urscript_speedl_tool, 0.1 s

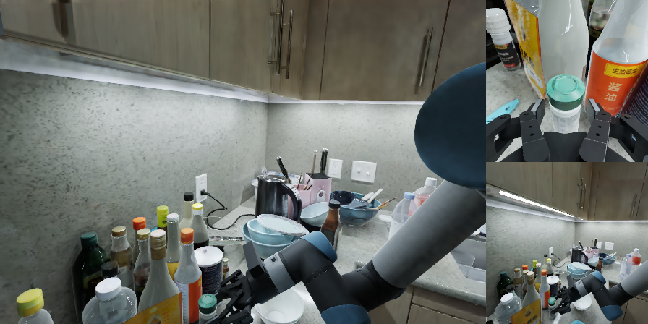R -55 442 447, -84 53 -11, -13 0 99, 53. Camera 524, 1 21 98, 100 -3 0

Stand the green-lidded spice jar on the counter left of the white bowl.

speedl(in_tool([-0.002, -0.006, 0.023, 0.00, 0.00, 0.00]), a=5)
rq_move(95)
